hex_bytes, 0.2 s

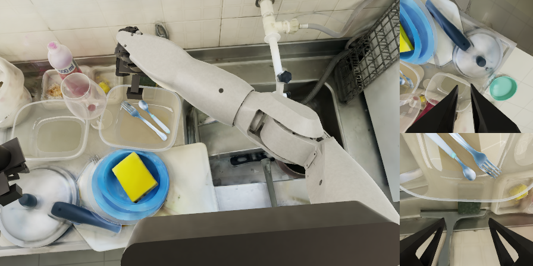R -169 909 483, 0 99 16, -100 -1 8, 88. L -435 808 158, 7 99 -12, -87 0 -49, 24. Camera 1012, 0 95 30, 100 0 0

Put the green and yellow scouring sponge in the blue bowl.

7E28047EA7FD80080B05A800800800800800800BBB
